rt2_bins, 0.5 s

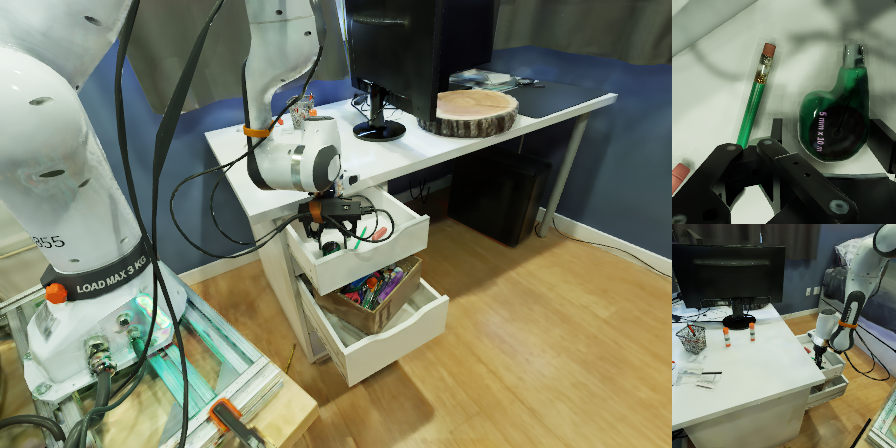R 444 2 -120, -1 0 -100, -64 77 0, 64. Camera -26 -501 438, 57 58 -58, 67 -74 -9

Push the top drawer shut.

0 128 123 193 136 129 109 69
